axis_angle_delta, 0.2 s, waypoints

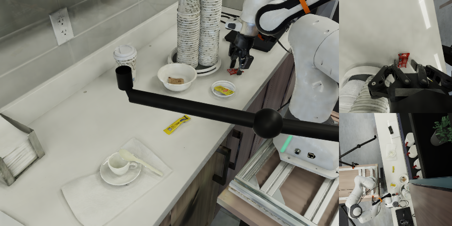R 365 -231 13, 7 14 -99, -89 45 0, 56. Camera -125 732 729, 49 -55 -68, -75 -66 -2

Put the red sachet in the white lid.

position: 0.0 0.0 0.0; rotation: 0.04 -0.77 0.64 0.1; gripper: 5.2
